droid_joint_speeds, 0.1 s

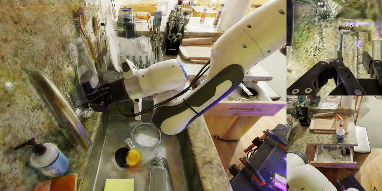R joints 16 52 25 -93 -23 204 -6, 662 562 303, 55 72 -42, -79 61 0, 39. Camera 265 615 662, 58 -44 -68, -59 -81 2

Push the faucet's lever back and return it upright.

[-0.02, 0.06, 0.04, 0.11, -0.03, -0.06, 0.00, 0.55]
